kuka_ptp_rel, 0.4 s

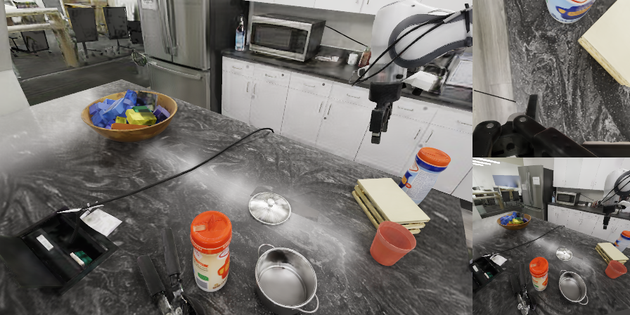R joints -9 -18 -14 -134 -9 102 -14, 343 -175 167, -27 2 -96, 10 100 -1, 88. Camera 383 597 526, 41 -70 -59, -84 -54 6

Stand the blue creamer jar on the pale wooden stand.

PTP_REL {A1 -4.25, A2 -18.01, A3 0.19, A4 -10.98, A5 -1.45, A6 -3.84, A7 4.37}
